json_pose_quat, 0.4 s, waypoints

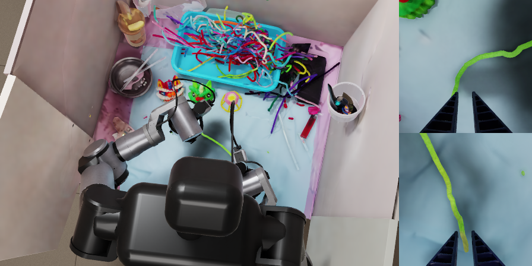R 161 -181 35, 18 -8 -98, 43 -89 15, 20. L 305 69 33, 6 1 -100, -71 -71 -5, 20. Camera 43 -17 1706, 15 2 -99, 10 -99 0
{"right": {"position": [0.161, -0.181, 0.035], "rotation": [0.061, 0.969, 0.226, 0.079], "gripper": 0.020}, "left": {"position": [0.305, 0.069, 0.033], "rotation": [0.015, -0.923, 0.383, -0.025], "gripper": 0.020}}

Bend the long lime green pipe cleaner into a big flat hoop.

{"right": {"position": [0.161, -0.175, 0.035], "rotation": [0.058, 0.965, 0.243, 0.077], "gripper": 0.021}, "left": {"position": [0.315, 0.072, 0.032], "rotation": [0.073, -0.898, 0.434, 0.031], "gripper": 0.021}}
